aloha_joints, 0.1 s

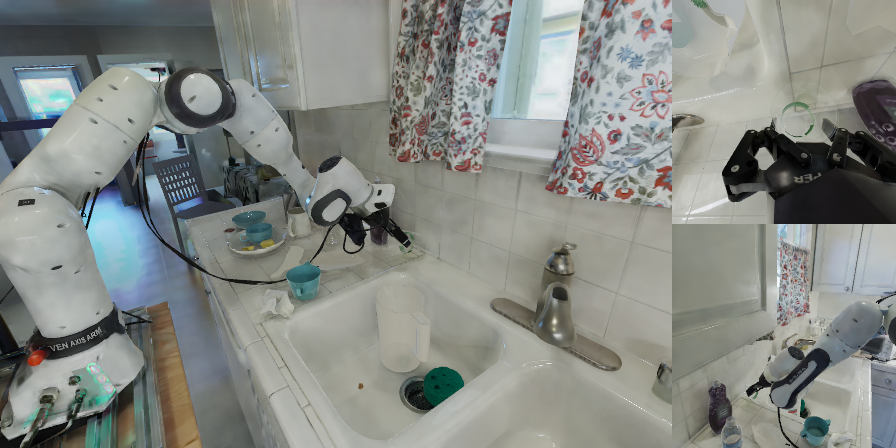R joints 15 47 -12 -101 21 187 3, 791 4 84, 62 -10 -77, 23 97 6, 81. Camera 171 -684 532, 46 80 -39, 85 -52 -8
[0.254, 0.825, -0.207, -1.767, 0.373, 3.264, 0.048, 0.93]

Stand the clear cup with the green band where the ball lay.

[0.301, 0.740, -0.236, -1.844, 0.483, 3.154, 0.168, 0.92]
